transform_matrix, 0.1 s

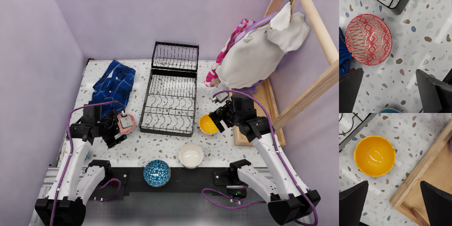R 234 -240 190, 67 24 -70, 57 -77 28, 87. L 179 249 133, 42 -44 -79, -88 -43 -22, 87. Camera -178 4 944, 49 0 -87, 0 -100 0
right matrix: 0.475 0.572 0.668 0.234 0.587 -0.772 0.244 -0.240 0.656 0.277 -0.703 0.190; gripper: 0.087
left matrix: 0.245 -0.876 0.415 0.179 -0.786 -0.430 -0.445 0.249 0.568 -0.217 -0.794 0.133; gripper: 0.087

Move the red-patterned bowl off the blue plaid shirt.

left matrix: 0.281 -0.859 0.428 0.184 -0.791 -0.460 -0.403 0.244 0.543 -0.226 -0.809 0.128; gripper: 0.059
